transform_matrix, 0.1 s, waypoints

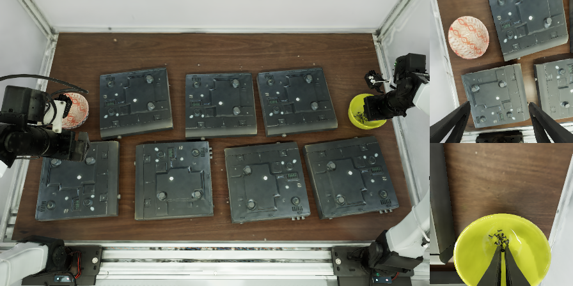R 415 -453 42, 23 4 -97, 14 -99 0, 4. L 266 362 162, 32 -4 -95, -13 -99 0, 88. Camera -1 6 861, 36 0 -93, 0 -100 0
right matrix: 0.962 0.141 0.235 0.415 0.136 -0.990 0.037 -0.453 0.238 -0.003 -0.971 0.042; gripper: 0.004
left matrix: 0.938 -0.133 0.322 0.266 -0.125 -0.991 -0.043 0.362 0.324 0.000 -0.946 0.162; gripper: 0.088

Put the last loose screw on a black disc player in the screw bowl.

right matrix: 0.960 0.152 0.234 0.415 0.146 -0.988 0.041 -0.453 0.238 -0.005 -0.971 0.042; gripper: 0.018
left matrix: 0.938 -0.133 0.321 0.265 -0.126 -0.991 -0.042 0.362 0.324 -0.001 -0.946 0.163
